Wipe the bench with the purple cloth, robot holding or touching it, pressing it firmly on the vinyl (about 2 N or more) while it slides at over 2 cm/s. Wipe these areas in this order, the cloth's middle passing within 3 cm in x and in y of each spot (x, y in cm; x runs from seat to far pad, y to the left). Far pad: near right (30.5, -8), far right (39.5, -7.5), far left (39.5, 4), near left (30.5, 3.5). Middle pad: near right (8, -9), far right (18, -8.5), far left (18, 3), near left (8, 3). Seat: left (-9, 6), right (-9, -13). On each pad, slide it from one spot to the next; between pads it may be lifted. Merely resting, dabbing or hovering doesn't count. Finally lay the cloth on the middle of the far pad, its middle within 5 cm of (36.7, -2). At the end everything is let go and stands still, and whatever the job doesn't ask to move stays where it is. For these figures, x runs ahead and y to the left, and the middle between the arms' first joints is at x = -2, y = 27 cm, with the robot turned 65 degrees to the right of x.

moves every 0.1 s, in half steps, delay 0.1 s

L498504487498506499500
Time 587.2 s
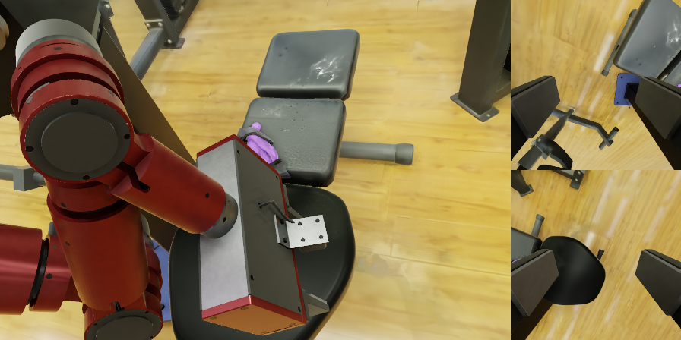C552 R487603287530595504510501401078e437596279 L469611500498600501512501401077e423589497

L497510475499510497500
L492522448499524494500
L490530425496534491500
L485542399495544490500
L481550380496554488500
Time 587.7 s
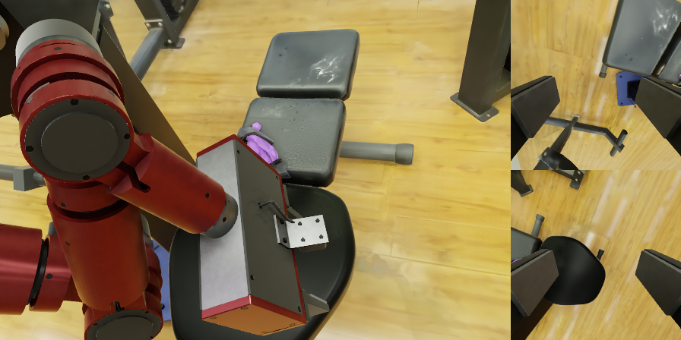C552 R487603287530595504510501401078e437596279 L467617484506600498485499401077e417594491

L478552376496556488500
L479552367493556489500
L478550369493556489500
L475552374496558488500
L476552375496558488500
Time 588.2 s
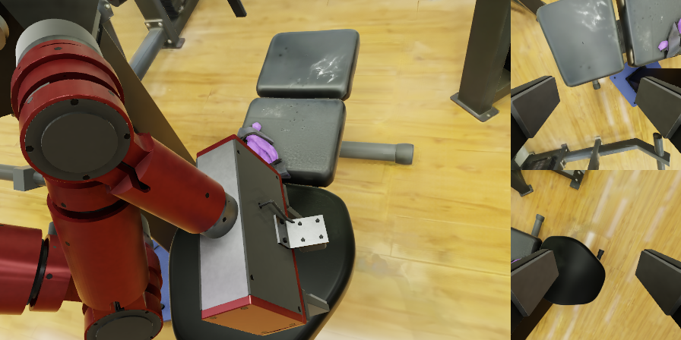C552 R487603287530595504510501401078e437596279 L463630449516598487435501424077e405602479

L478552376496556488500
L477552378497556486500e473508476
L479552379497556486500e476506466
L476554375496532495500
L478554380498510499500
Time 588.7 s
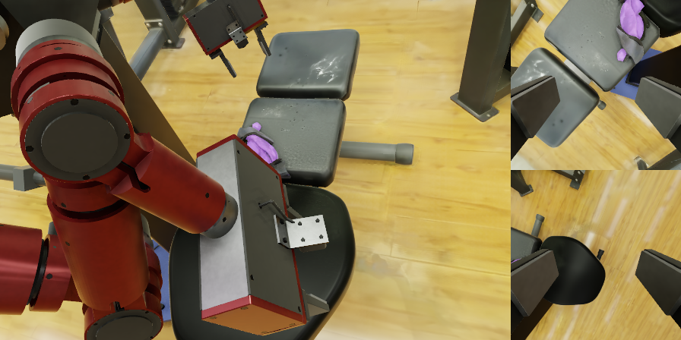C552 R487603287530595504510501401078e437596279 L458645415518595476408508461077e398603472

L480546391e475490416
L483540402e472486412
L483532417
L488524436
L492516460e486488458
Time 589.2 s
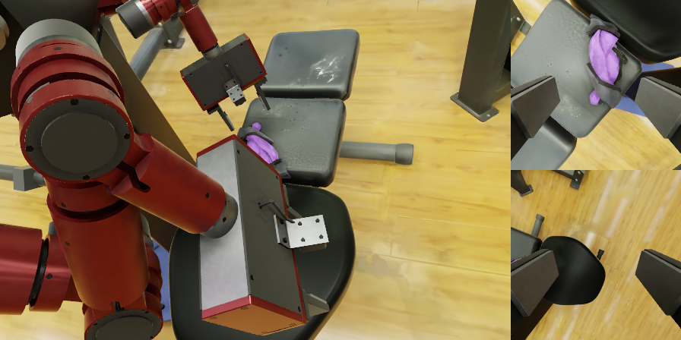C552 R487603287530595504510501401078e437596279 L454656391518595475408508463077e394601457

L496510476e481490462
L495504485
L499500494
hold
hold
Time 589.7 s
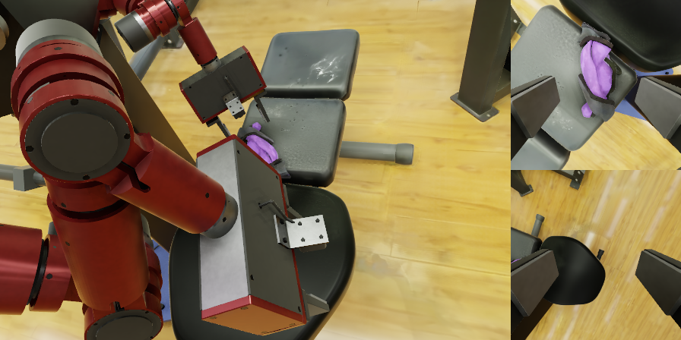C552 R487603287530595504510501401078e437596279 L454657388518595475407508463077e393599451

hold
L500510493
L498522487500498500500
L498544492
L499560494
L498548499e494498491
L499530502e492496490
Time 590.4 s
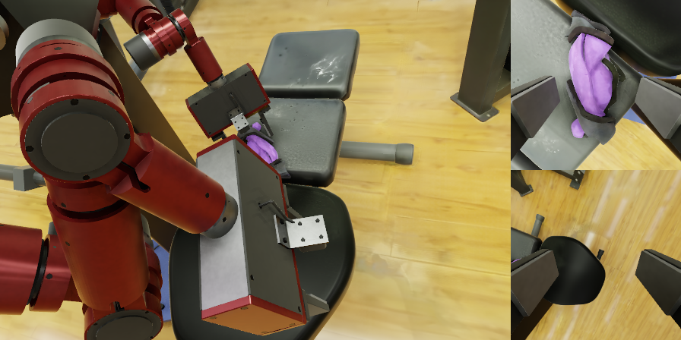C552 R487603287530595504510501401078e437596279 L454668386519595475408509462077e393599451

L498512499
hold
hold
hold
L500500500500500500460
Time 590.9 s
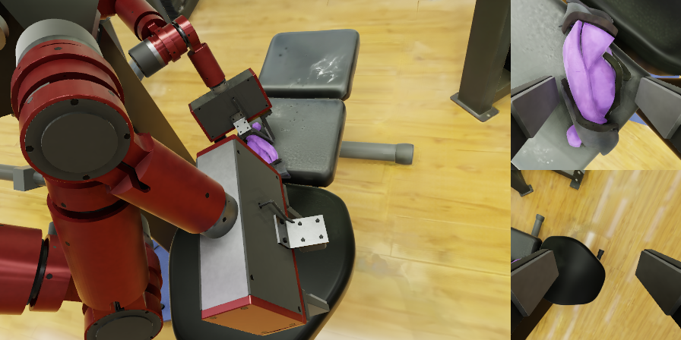C552 R487603287530595504510501401078e437596279 L454670386518595475408508462077e392599450

L500500500500500500460
L500500500500500500460
L500500500500500500460
L500500500500500500470
L500500500500500500476
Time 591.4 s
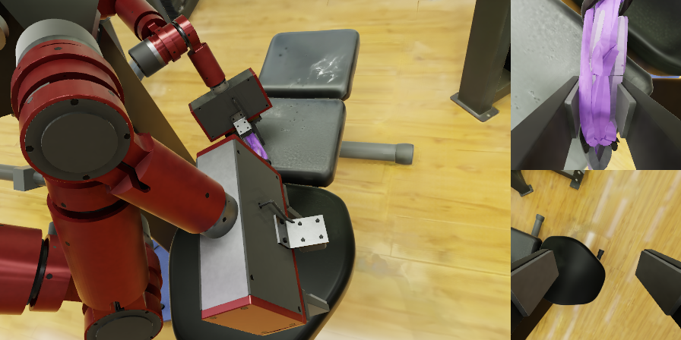C552 R487603287530595504510501401078e437596279 L454669385519595475408508462026e392599450

L500500500500500500476
L500500500500500500476
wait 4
R498504511501496498500 L504492505
R496508521502490497500 L508484510
R492520547506478494500 L521470523
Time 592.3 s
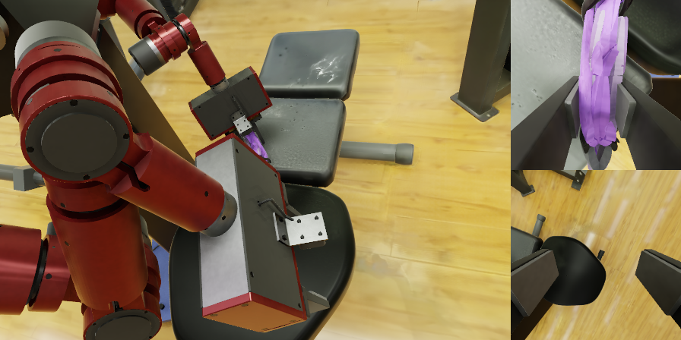C552 R486604289531595506513502401078e434597278 L454668386518595475408508462026e393599451

R488530568507470493500e456518465 L532458532
R480542589509460489500e441520451 L555460555499504502490
R478550599508452486500 L573464576499508502490
R474554611510450487500 L589476588497510501490
R473554612512448489500e454502441 L595492597498512503490
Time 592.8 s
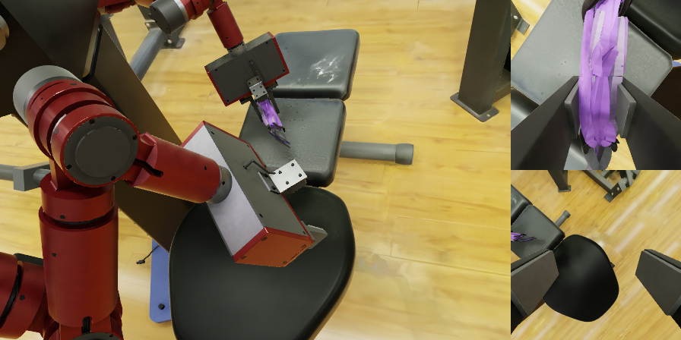C552 R483614316536588530552507415078e423600270 L469659403514595472405505468026e403598458

R473556612512448489500e491480400 L601498603499510502490
R473558604508448486500 L603500604499510502490
R474558599507448485500 L585512590501508503490e577464557
R480554601508450484500e587436432 L571518572500506500490
R486550583504456486500e596434459 L547522553
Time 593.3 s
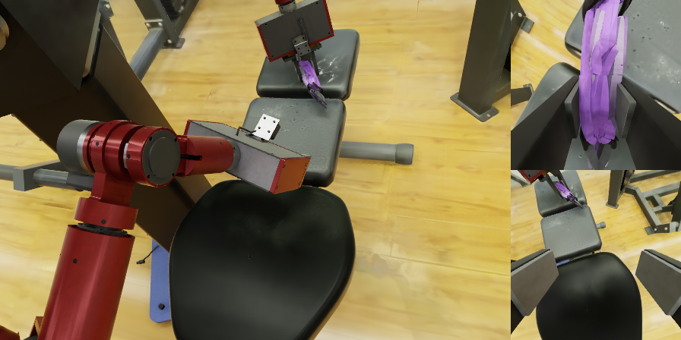C552 R476627350525578558588507453078e427593254 L492662426509595470403502477026e421592471

R491546567503462488500 L533522534
R494530560505470489500 L518518521
R497524547504476490500 L512510515
R499516532501484494500e549466512 L506504506
R501508517500490496500
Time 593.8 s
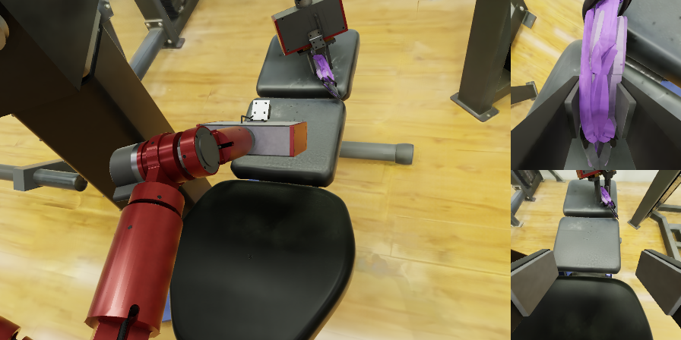C552 R473635365515573567598500478078e444582252 L497666432509595470403502477026e427588474

R502502508
hold
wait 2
L501502503
L502504504
L503504507
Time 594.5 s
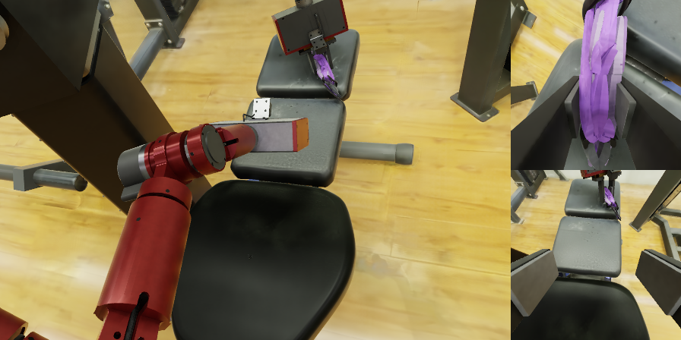C552 R474636366514573567598499480078e447580253 L497666432509595470403502477026e427587474

L502504508
L502504513
L502504515
L504502517
L505500519
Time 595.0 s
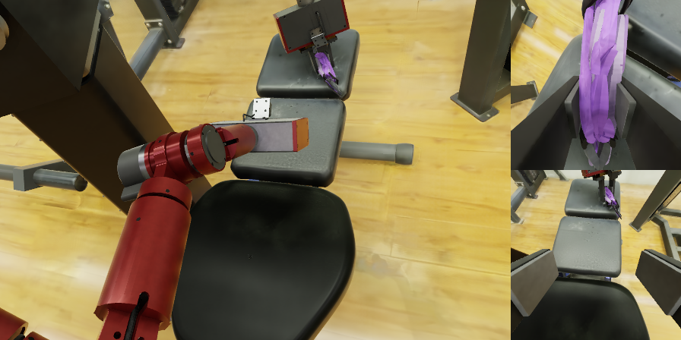C552 R474636366514573567598499480078e447580253 L498666434509595469403502477026e428587476

L503502521
L503502521
L506500525
L507500530
L506500532
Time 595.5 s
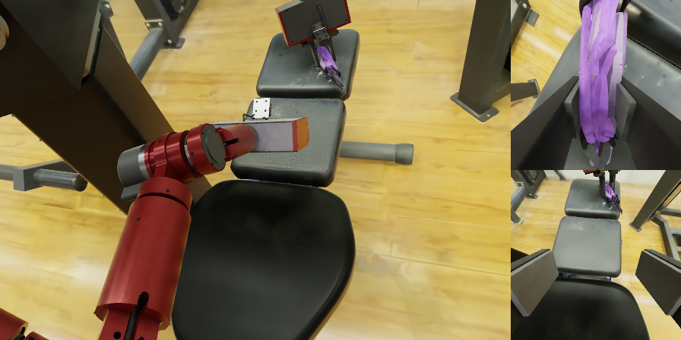C552 R474636366514573567598499480078e447580253 L500666440509595469403502477026e429586478

L506502532
L507502530
L505500519
L503500521
L506500528
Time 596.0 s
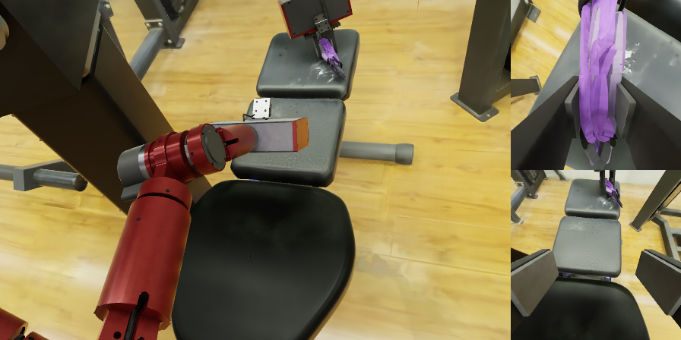C552 R474636366514573567598499480078e447580253 L501666446509595469403502477026e430585482

L507500530
L507500530
L507502530
L503502521
L500500519
